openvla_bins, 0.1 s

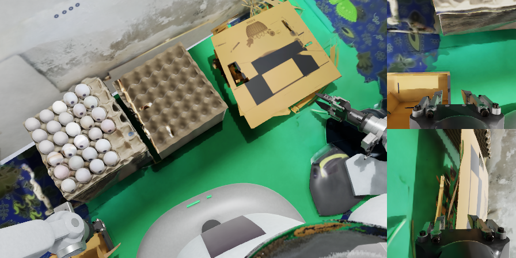R 452 -111 1213, -70 -50 51, -24 -51 -83, 43. L -308 331 1074, 1 30 96, 87 -47 13, 36. Camera 1245, 0 -27 -96

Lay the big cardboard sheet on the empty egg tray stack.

124 124 128 128 127 130 116 128 128 128 128 128 128 96
